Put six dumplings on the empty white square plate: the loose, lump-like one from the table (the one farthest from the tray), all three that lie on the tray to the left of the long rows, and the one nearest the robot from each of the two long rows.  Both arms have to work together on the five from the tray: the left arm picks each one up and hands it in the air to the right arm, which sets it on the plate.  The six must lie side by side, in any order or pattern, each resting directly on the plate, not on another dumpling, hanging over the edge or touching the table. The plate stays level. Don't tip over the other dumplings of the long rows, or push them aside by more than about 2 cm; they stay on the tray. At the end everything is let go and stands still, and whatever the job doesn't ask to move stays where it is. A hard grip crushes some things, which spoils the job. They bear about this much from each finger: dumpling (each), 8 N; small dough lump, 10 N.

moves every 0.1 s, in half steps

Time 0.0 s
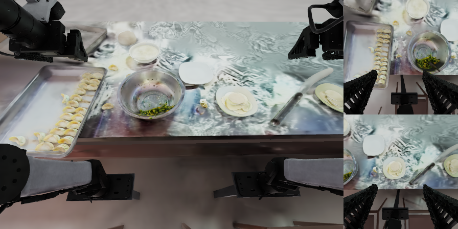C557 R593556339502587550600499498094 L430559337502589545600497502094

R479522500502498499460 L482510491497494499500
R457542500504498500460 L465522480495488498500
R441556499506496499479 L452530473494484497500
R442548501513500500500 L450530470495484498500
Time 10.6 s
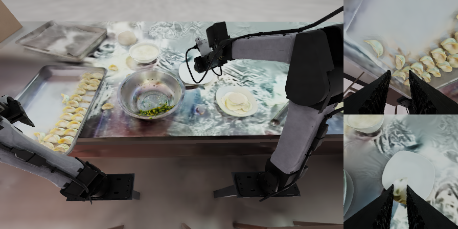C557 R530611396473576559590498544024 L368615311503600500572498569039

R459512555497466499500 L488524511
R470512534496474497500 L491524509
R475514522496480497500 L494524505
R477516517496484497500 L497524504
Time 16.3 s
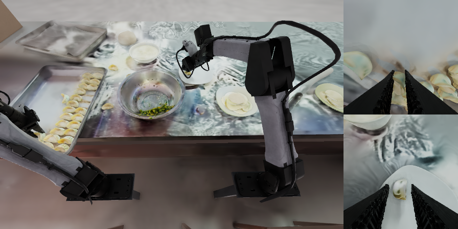C557 R520622412464578551581499559047 L367631313503600500572498570022

R505376497 L502500499500500500495
R499368485505498502500
R494368471506498503500
R490372464507496505500
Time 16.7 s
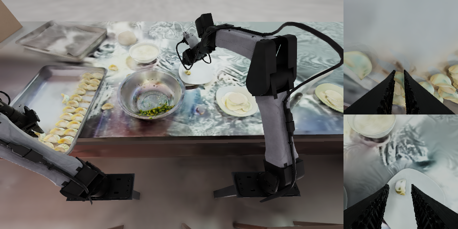C557 R519613411465579549581499559047 L367632313503600499572498570019

R473372453514494509500 L502470499
R460376442518492513500 L502438499
R454392429517490516500 L502410499
R448408430521488518500 L504384503
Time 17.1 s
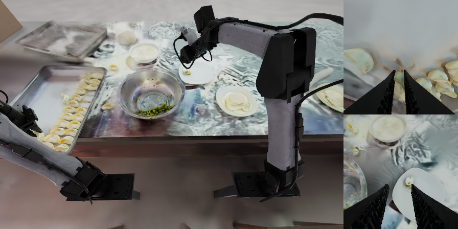C557 R515604401461578549578500562047 L367628312504600498572498570019

R444418437523488522500 L506370503
R445424439524488524500 L515364503
R441418439526488525500 L540374508501496502500
R439414440527488526500 L560388511500492500500
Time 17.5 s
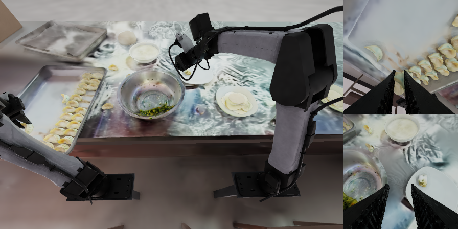C557 R508604389455574549575501566047 L368614315503600499572499569019

R440410441527488526500 L575398515500488500500
R440410441528488528500 L582414518501484502500
R442414442527488526500 L584428522504482503500
R443416439526488527500 L589440523504480503500
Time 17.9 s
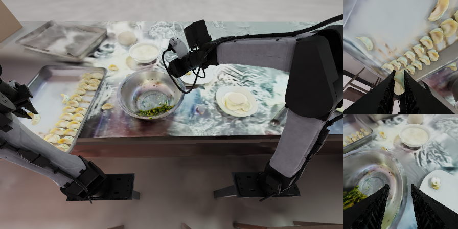C557 R499601379447568551571502571047 L379605320503600499571499570019

R443416439526488527500 L594454520503478501500
R445418439526490527500 L597462517500476500500
R447418438526490527500 L595464518502474499500
R447418438526490527500 L594464516503474501500
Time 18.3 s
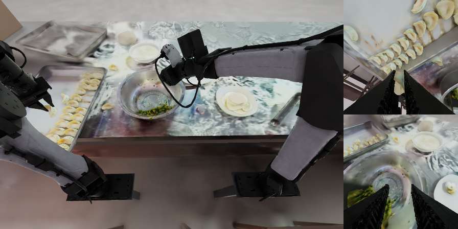C557 R491600367439562549565504576047 L394602325503600498568499574019

R450418440526492527500 L592464517503474501500
R452418444527494526500 L592464517503474501500
R454418443527494526500 L592466517502474499500
R455418445527496526500 L592466515502472499500
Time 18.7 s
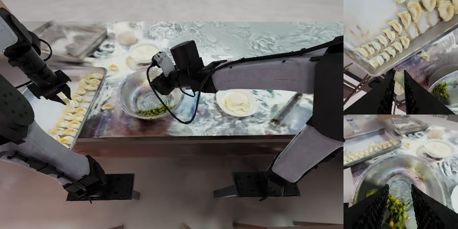C557 R482598355431555547558504581047 L408600331502600499563500577019

R458418445526496527500 L591466513502472499500
R458418445527498529500 L591466513502472499500
R459418444525498530500 L589462514503472501500
R459418444525498530500 L588460517504472500500
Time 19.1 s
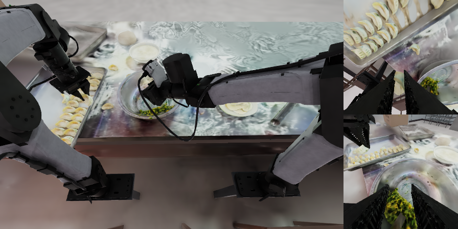C557 R474597344425547545553503585047 L423600335502600497558501581019

R457418448525498530500 L585456521505472502500
R457418453524498528500 L580456523507472501500
R461420460522500529500 L573460523504474500500
R472428472520502526500 L555468514502476499500
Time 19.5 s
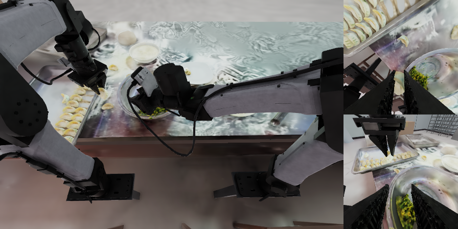C557 R466593334419538544548501588047 L436596340501600500553499585019

R473442492516504521500 L530478505499480498500
R473454505513506516500 L512484498499484498500
R470464511510506515500 L503484494499488498500
R466466513509506513500 L504484495499492498500
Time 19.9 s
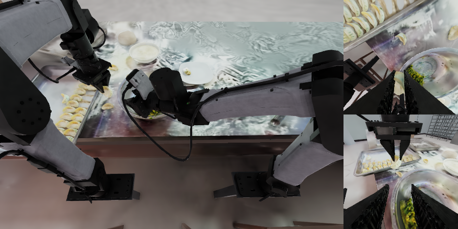C557 R462593332418536544547500588047 L438596341501600500549499587019

R466458513510504515500 L504484495499492498500
R469448514511504517500 L504482495499494498500
R472446515511504517500 L503484496
R473450514510504515500 L503490496
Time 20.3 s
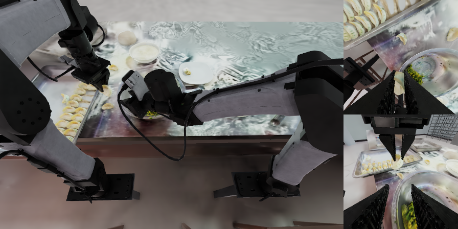C557 R459594333417534544547500588047 L438594341501600500546499589019

R473452512510504515500 L503496496
R476452510510504515500
R481452510509504513500
R488450511509504513500
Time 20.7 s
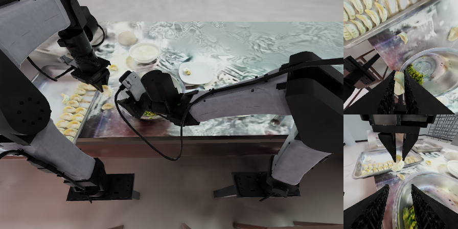C557 R457594333417534544547500588047 L438594340501600499546500589019

R490450512509506513500
R490452512509506513500
R489452510509506513500
R491456509507504512500
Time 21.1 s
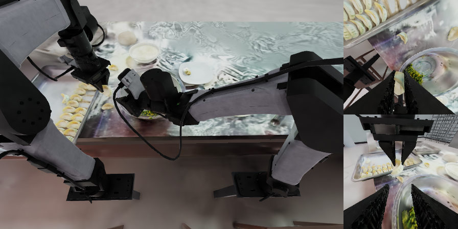C557 R456591334416530546548499588047 L438594340501600500546500589019

R494468505505502509500
R499482503
R501490502
R502494499
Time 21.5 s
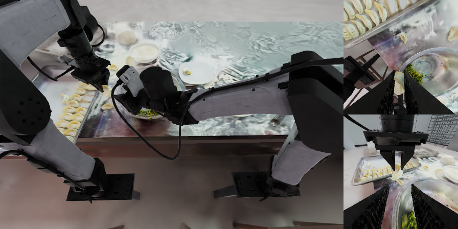C557 R455589334416527547549499587047 L438594340501600500546500589019

R502494499
R502494499
R502496499
R502496499
R502496499
R502496499
R502496499
R502496499
R502496499
R502496499
R481498503500500500495
R463502506500500500495
R453506509
R463532506497500495500
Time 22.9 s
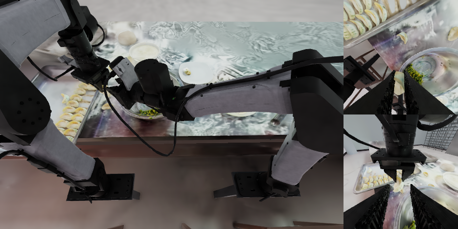C557 R450581335414521547548500588043 L438594340501600500546500589019

R471564506493502488500
R476570510493502486500
R473562512495502487500
R474558511495500487500
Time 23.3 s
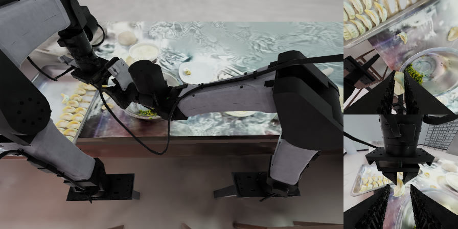C557 R447583337414521547548500587043 L438594340501600500546500589019

R478560509495500487500
R480564508494500485500
R480566508494500485500
R481566508494500485500
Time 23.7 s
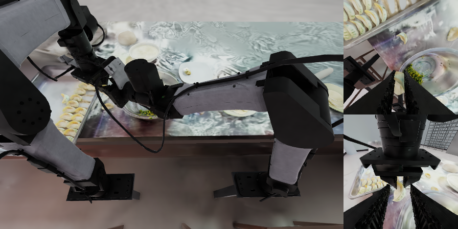C557 R444583338415521547548500587043 L438594340501600500546499589019

R487562505495500487500
R490556503495500487500
R492552502496500488500
R492550502496500488500
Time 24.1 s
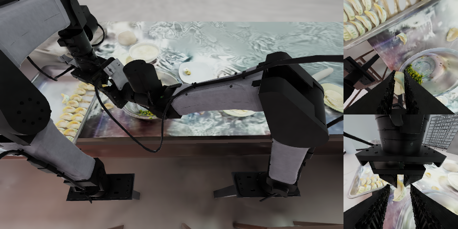C557 R444585338415522547549500587043 L438594341501600500546499589019

R492550502496500488500
R494546501497500490500
R497532499496500493500
R499516498
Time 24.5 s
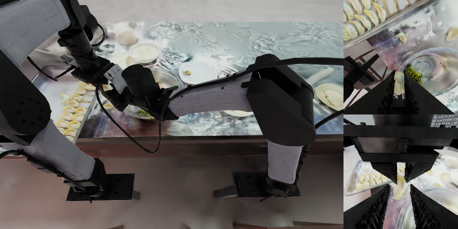C557 R443590338416527547548500587043 L438594341502600501546499589019

R501506497
R500500500
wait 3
R501504502500500500495
R502510504500500500495
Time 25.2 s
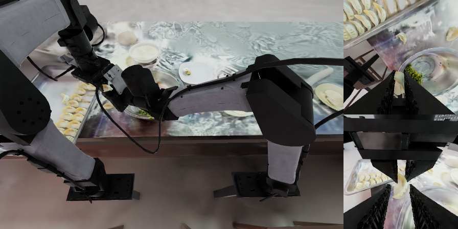C557 R443591338416527547548500587040 L438594341502600501546499589019

R503514505500500500495
R503512505500500500495
R503508505501500502495
R502504504501500502495
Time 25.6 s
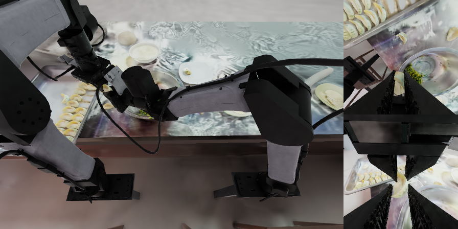C557 R443592338416528547548500587033 L438594341502600500546499589019

R503502505501500502495
R503502505501500502495
R503504505501500502495
R502504504501500502495
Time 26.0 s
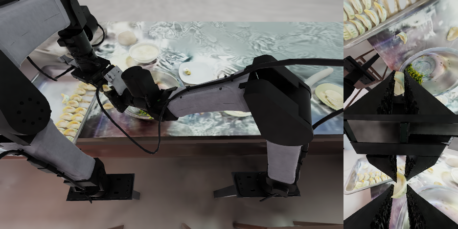C557 R443592338416528547548500587026 L438594340502600500546499589019

R504502503501500502495
R503502501501500502495
R502504499
hold
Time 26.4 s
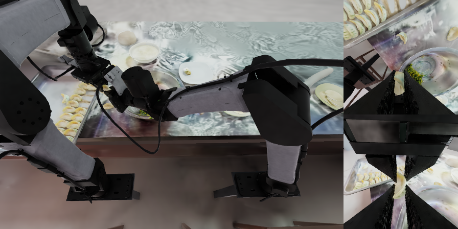C557 R443592338416527547549500587022 L438594340502600500546499589019

R501502497
hold
hold
hold
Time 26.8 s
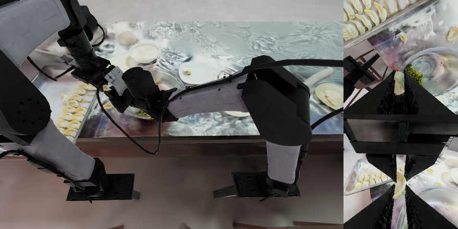C557 R443592338416526547549500587022 L438594340502600500546499589019

hold
hold
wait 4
L498502501500500500518
L500502500500500500518
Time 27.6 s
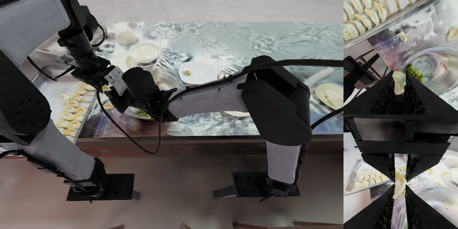C557 R443592338416526547549500587022 L438594340502600500546499589031

R530494493 L479502511500500500510
R558486485499502498500 L455502522
R576470478 L439502530
R574432511503506505500 L427506525
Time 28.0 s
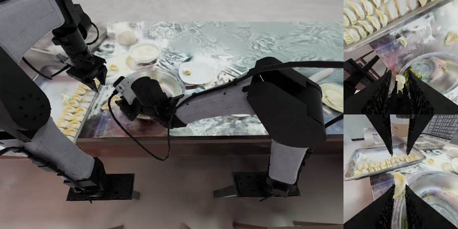C557 R451601335418535546549499587022 L433594342502600500545499589036

R567412546503508510500 L426510510
R567428567500510504500 L428512500
R569462567495508496500 L428514493500502500500
R566482560493504490500 L430520487
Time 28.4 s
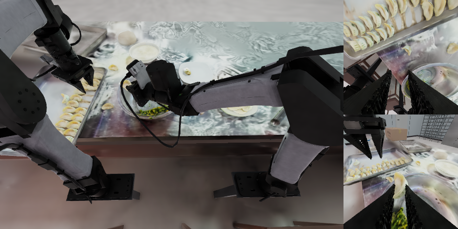C557 R462594347422534553556500583022 L422594341502600500544499590036

R563484555493502490500 L430524483
R561478556494502492500 L431526480
R559466557495502494500 L429520481
R555456557495502496500 L429518481505504502500
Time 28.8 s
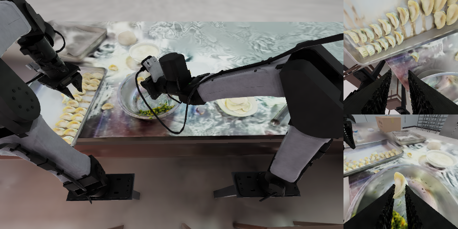C557 R473599357428543554561501579021 L412598336503600498543501590036

R551446559496500497500 L428516479505502502500
R549438563499500498500 L428516479505502502500
R550440564499500498500 L428516479505504502500
R550446564499500498500 L428516479504504503500
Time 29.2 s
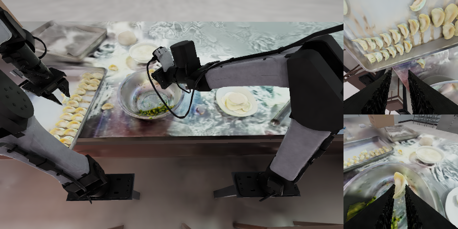C557 R483598369433548556565502576021 L402600331503600498542500591036

R549456563498500496500 L428520479504504503500
R549464563495500496500 L428522479
R549474563494502492500 L427528477
R549488563491502491500 L427532477
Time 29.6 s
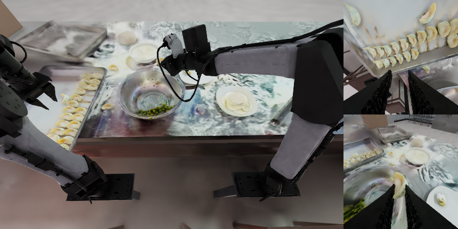C557 R492593380437549559569501573021 L392600326502600500541499591036

R550502562489502488500 L425534478
R552508561487500489500 L424532477500504500500
R553506562487500489500 L421528478
R553502562487502489500 L419524479502502504500
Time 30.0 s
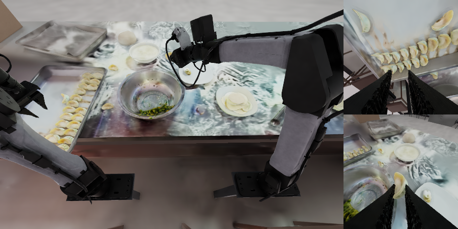C557 R502594392442555560573501569021 L383605321505600498541500591036

R555500561487502489500 L416520483505502504500
R554502560487502489500 L413518485505502504500
R556506559487500489500 L413518485505502504500
R555512557485502490500 L413522485503502505500
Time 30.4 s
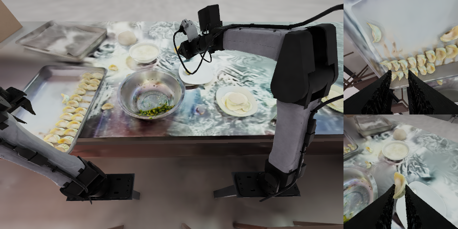C557 R511595404449560561576499565021 L372607316505600499539499592036

R556520554485502490500 L416526483503502505500
R555522553485502490500 L416528481503502505500
R550536548486500491500 L416534481503502505500
R548548545486500491500 L416540481503502505500
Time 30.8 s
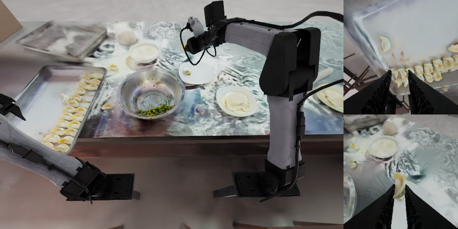C557 R520599415455565561579498561021 L363611312505600499539499592036

R542554537487500493500 L422542485503504505500
R527542522488498495500 L436532491503504505500
R515536510492496497500 L443528494503504505500
R507528505496496500500 L448526496504502507500
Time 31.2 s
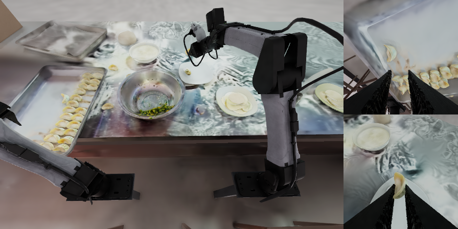C557 R525607419458570558580498560021 L357615310505600499540499592036

R503524505 L450528495503502505500
R504528507 L454530495
R505532509 L457528496
R505534506 L460524496
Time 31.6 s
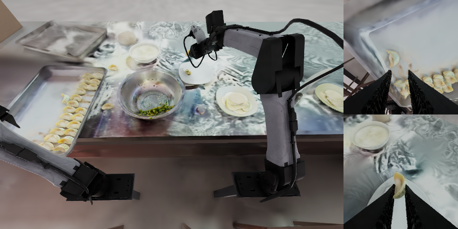C557 R525610420458570558580498560021 L354618309505600499541499591036

R505534504 L460520496503500505500
R505532504 L461518498503498505500
R503530505498496501500 L462520497503498505500
R502530504 L464520496
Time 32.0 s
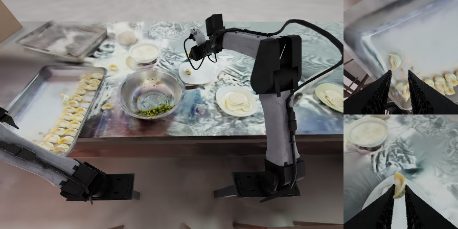C557 R526613421459570558580498560021 L352620309505600500540498591036

R503524501 L467518497
R503518501 L470516498
R503514501 L472514499
R503514501 L472512499
R503514501 L472512499
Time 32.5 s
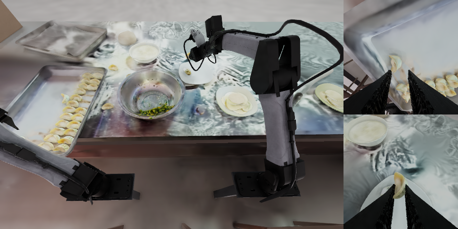C557 R526614421459570558580497560021 L351620309505600500540498591036

R503514501 L474512498
R502512499 L478512498
R500506500 L487506500
L493502504
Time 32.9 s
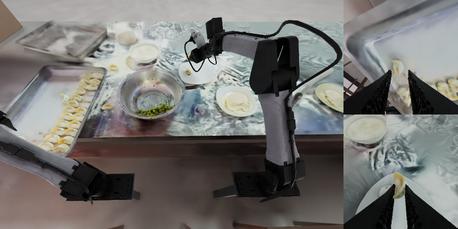C557 R527616421458570557579498561021 L348622308503600500540498592036

R497496499 L497498504
R497496499
R498496501
R500496500
R498496501
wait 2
R500496500
hold
R503514501 L501512497
R504530503 L499522494
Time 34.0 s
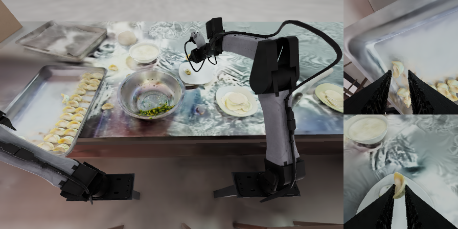C557 R526616421457570557579499561021 L347622309502600501540498592036

R506540503 L498530492
R507550501 L502540490
R508550498 L505544488
R508542498 L506544490
